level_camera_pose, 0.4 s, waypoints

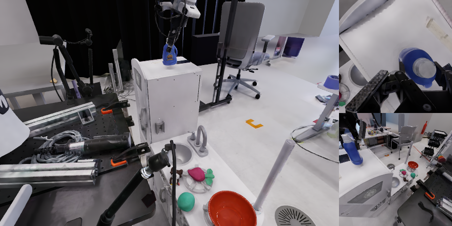R 2 227 907, -30 95 11, 21 -5 98, 47. Camera 701, 0 55 83, 100 0 0
R500557477470595511521495598047

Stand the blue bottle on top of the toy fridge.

R499560476468594509519498598006
